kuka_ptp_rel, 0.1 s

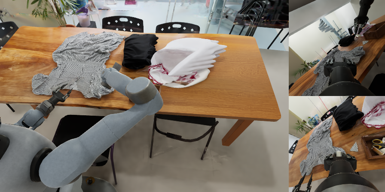R joints 49 49 -100 93 159 -4 25, 646 -124 139, 57 31 -76, -13 -88 -46, 25. L joints 67 -67 -12 -113 16 19 0, 563 127 125, 96 -23 -15, -27 -77 -58, 41. Camera -118 -487 1035, 60 10 -80, 17 -99 0

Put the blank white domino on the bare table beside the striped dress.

R: PTP_REL {A1 -3.17, A2 0.08, A3 4.05, A4 0.52, A5 -0.80, A6 1.95, A7 1.77}
R: GRIP(13.4)
L: PTP_REL {A1 -1.44, A2 0.02, A3 0.88, A4 0.74, A5 1.00, A6 0.42, A7 0.36}
L: GRIP(40.1)
